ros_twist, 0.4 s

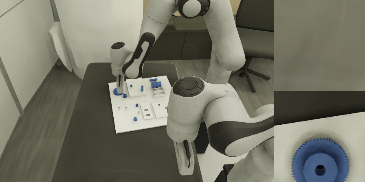R 522 -326 55, -1 0 -100, 0 -100 0, 49. L 318 245 304, -6 3 -100, -1 -100 -3, 77. Camera 469 584 919, -3 -71 -71, -100 4 0

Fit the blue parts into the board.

right_twist: {linear: {x: 0.005, y: -0.001, z: -0.020}, angular: {x: 0.00, y: 0.00, z: 0.00}}
right_gripper: {position: 0.049}
left_twist: {linear: {x: 0.000, y: 0.000, z: 0.000}, angular: {x: 0.00, y: 0.00, z: 0.00}}
left_gripper: {position: 0.077}
